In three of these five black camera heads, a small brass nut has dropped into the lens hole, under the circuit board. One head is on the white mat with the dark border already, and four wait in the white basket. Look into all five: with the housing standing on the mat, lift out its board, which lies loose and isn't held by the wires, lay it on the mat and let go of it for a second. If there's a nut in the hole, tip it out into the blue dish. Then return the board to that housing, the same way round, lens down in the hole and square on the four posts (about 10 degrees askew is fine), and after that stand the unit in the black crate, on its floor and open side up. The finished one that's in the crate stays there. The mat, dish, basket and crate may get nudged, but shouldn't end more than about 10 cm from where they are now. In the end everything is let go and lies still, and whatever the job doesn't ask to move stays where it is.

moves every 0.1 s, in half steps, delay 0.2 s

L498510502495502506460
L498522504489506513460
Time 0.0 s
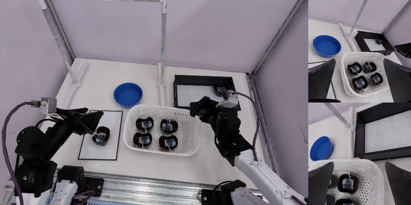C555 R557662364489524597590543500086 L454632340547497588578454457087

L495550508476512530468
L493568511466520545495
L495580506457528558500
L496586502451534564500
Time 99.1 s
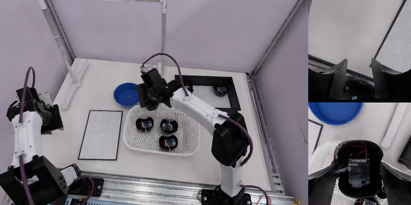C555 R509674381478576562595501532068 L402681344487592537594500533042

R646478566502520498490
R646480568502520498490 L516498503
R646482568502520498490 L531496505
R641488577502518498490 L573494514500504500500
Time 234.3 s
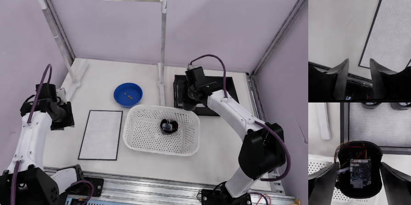C555 R554675382501577564600500499067 L422679348492591540598500520022

R585508587510496499490 L652502518492502501500
R563506577512492501490 L652498523494502500500
R543506563514490501490 L653498525494504500500
R533506557516490501490 L653498525494506500500
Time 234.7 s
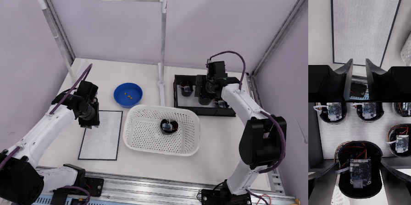C555 R573680391505579561600500493067 L448681350497594534600500507022

R518518551518490501490 L654498523494508500500
R511530541518492499490 L656498521496510502500
R503542532516492499490 L656498519494512502500
R500556520512494499490 L654500519494514502500
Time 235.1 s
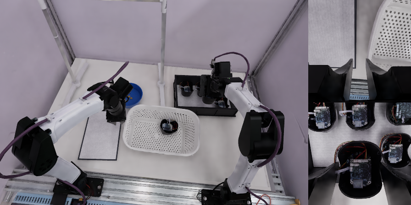C555 R578685396504577563600500494067 L475682354501595530600500498022

R499560516510494499490 L654502517492516505500
R499558516512496499490 L652504514490518505500
R499552516512496499490 L633526505490516505500
R499550518514496499490 L608548497491514507500
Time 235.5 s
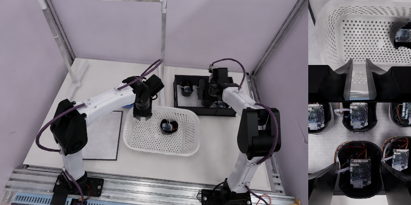C555 R577695396503578563600500495067 L502683360504596529599499489022

R500538520514496499490 L557558485491508507500
R499528518514496499490 L525552484493504507500
R499516518512496499490 L507528483
R499510518512496499490 L503510488
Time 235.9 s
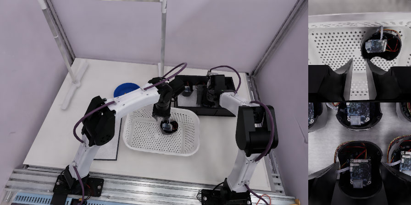C555 R578704395503578563600500495067 L516691362503597525598502483022

R499504516510496499490 L501510486
R499504510510496499490 L499510484
R499502508508496499490 L499508484
R499500508508496499490 L499508484
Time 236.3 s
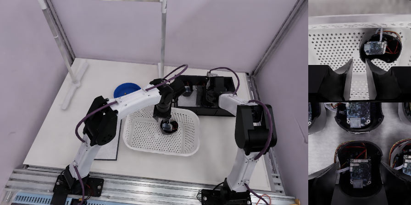C555 R578705397503576565600500495067 L516692362503597526599501483022

R499500508506496498490 L501504486
R499500506506496498490 L501502490
R500500506506496500490 L501498494
R500500504
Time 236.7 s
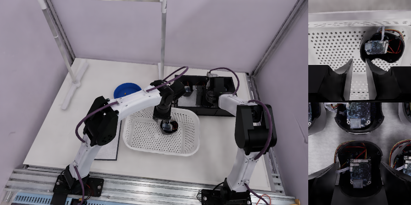C555 R578705397503575566600500496067 L516693360502597525598502483022

L500496500
L500494500
L500494500
L500494502
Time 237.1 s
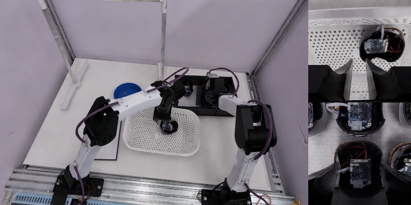C555 R577705398502574567600500497067 L516694360502597524598502483022

L500494502
L500494502
L500494502
L500494502
R500500498500502500514 L501502508
R500500498500502500510 L499508514
R500500498498502500509 L501520514
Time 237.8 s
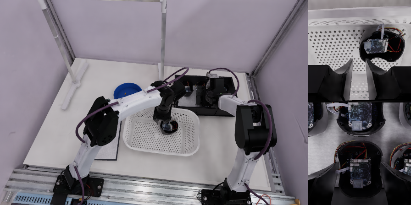C555 R577705398502574567600500497068 L516694360502597524598502483022

L501530514
R500482504504500500500 L501540508
R500466506508500499500 L497546506
R499442510514500499500 L498542504
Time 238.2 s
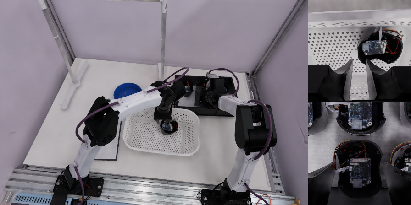C555 R577705397502574567600500497078 L517695360503597525598501483022

R499418512518500501500 L500536506
R499374512528500500500 L500528506
R499342508534500501500 L499524506
R499344466520496500500 L497522506
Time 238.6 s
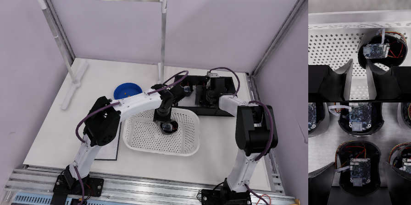C555 R577700398501571571600500498078 L517698360504597525598501483022

R502360426500492498500 L496520504
R503408411486490497500 L494520504
R501448418478490496500 L494520502
R500480446480492498500 L494518502
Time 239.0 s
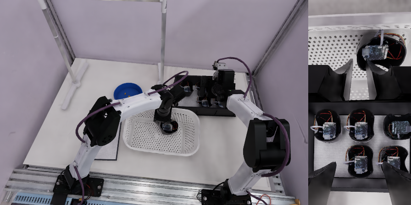C555 R578677394500563578600501499078 L517699361504597526598500483022

R497490468486494497500 L496516502
R499486484494496499500 L496514502
R500478494 L498508500
R500476498
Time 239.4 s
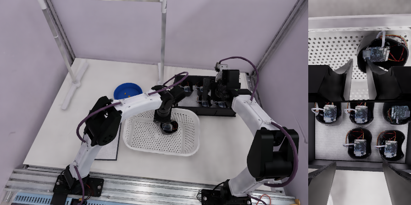C555 R578677387499570572600501501078 L517701361503597525598501483022

R500474500
R498474500
R498474502
R498482502
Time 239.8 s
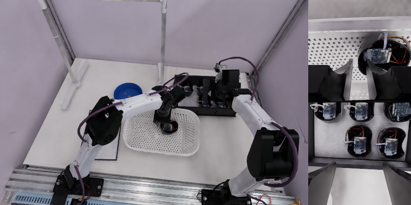C555 R578677387498570571600500502078 L517701361503597525598502482022

R498492500
hold
R500508500
R500506500
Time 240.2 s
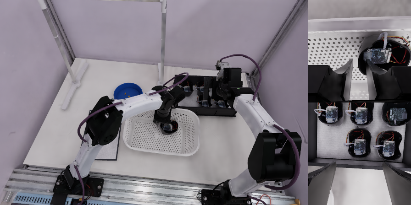C555 R578673387498569573600500502078 L517701361503597525598502482022

R500506500
R500506500
R500506500
R498506500
R500506500
R500506500
R500506500
R500506500 L500498500500502500479
R500506500 L500498502500502498479
R500506500 L500498502500502500488
R500504500
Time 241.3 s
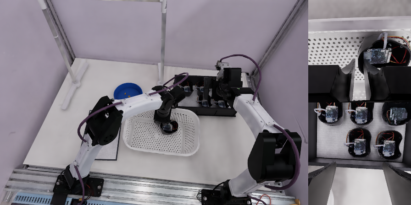C555 R578673387498569573600500502078 L517701361503597525598502482003

R500504500
R500504500
R500504500
R500504500
R500504500 L500482500
R500504500 L500466500
R500504500 L502420500
R500504500 L504376502
R500504500 L504356502504498496498
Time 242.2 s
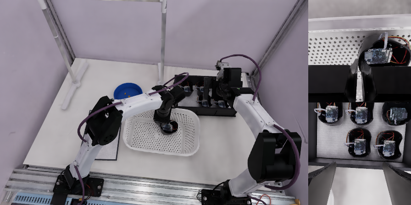C555 R578673387498569573600500502078 L516699361502597524598503481003

R500504500 L494364495502498498498
R500504500 L466396483498502502498
L450414480496504504498
L420448481493514511498
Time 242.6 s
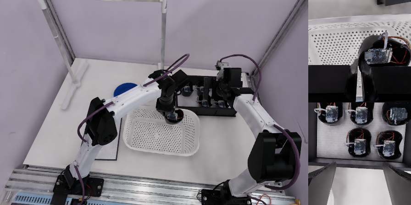C555 R578673387498569573600500502078 L520675363510595530598496481003

L397454486493520509498
L373456492496532504498
L359464492498540502498
L353474494502554498498
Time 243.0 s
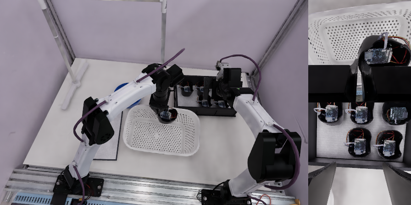C555 R578674387498569572600500502078 L506672362504597523596502473003

L351484498505566494498
L348492503507574491498
L346492505507578489498
L350506510509580489498
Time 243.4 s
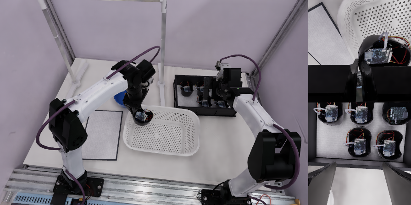C555 R578674387498569572600500502078 L478671359507598517588502452003

L354522510507584489498
L378568510505578492498
L401604514505572492498
L439622515507560491498
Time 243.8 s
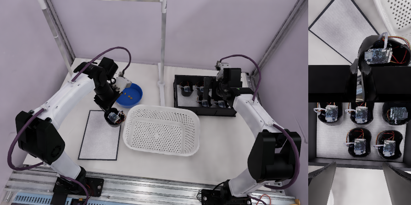C555 R578674387498569572600500502078 L451673360515598513570499428003

L467620519509548491498
L494594523513532491498
L510576523513520491498
L513558517509512491498
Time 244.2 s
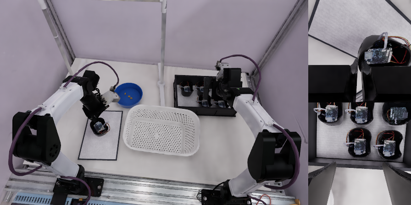C555 R578674387498569572600500502078 L440692359518598507552497415004

L513546511507506491498
L510536503503502492498
L510530497501500492498
L510522495500500494498
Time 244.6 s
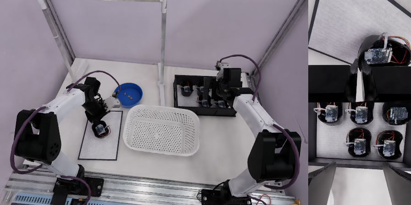C555 R578674387498569572600500502078 L441698360519598510547500412004

L510516495500500494498
L510510497500500494498
L510510495498500494498
L510508495498498494498
